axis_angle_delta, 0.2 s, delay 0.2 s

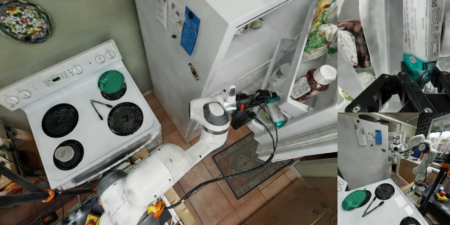R 39 -693 460, -45 -89 0, 0 0 -100, 36. Camera 50 -181 1073, 28 -20 -94, -59 -81 0

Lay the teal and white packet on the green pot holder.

position: 0.0 0.1 0.2; gripper: 0.0
